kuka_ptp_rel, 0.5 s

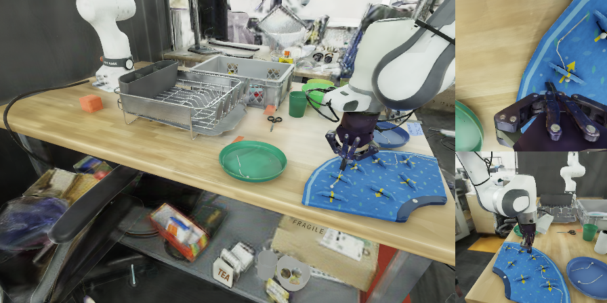R joints -15 33 12 -128 -18 160 -108, 535 -2 23, 2 -1 -100, -87 -50 -1, 1. Camera 179 524 414, 75 -38 -54, -44 -90 2

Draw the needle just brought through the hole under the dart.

PTP_REL {A1 0.92, A2 0.37, A3 -0.87, A4 2.34, A5 4.18, A6 -2.33, A7 12.54}
GRIP(0.0)
